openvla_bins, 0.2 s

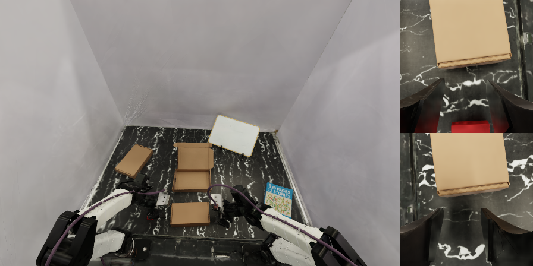R 73 394 776, -81 35 47, 9 -71 69, 55. L -165 373 787, 78 48 39, -8 71 -70, 54. Camera 887, 3 -68 -73

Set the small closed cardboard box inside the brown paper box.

127 126 132 127 122 120 159 130 129 126 130 120 119 159
